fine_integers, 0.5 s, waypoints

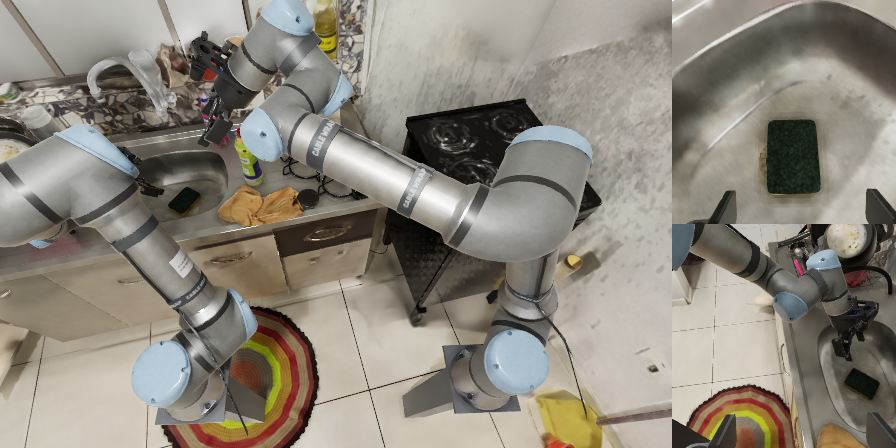R 444 281 494, -4 67 -74, 100 6 0, 88. L 632 608 56, 44 -29 -85, -54 -84 1, 87. Camera -128 30 1039, 52 -3 -85, -3 -100 2
44440,28087,49436,-17303,-18392,-6606,8760,63243,60845,5633,27643,-8010,7810,8724

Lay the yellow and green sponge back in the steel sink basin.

44436,28081,49429,-17303,-18394,-6603,8760,63266,60826,5850,27642,-8043,7840,8760
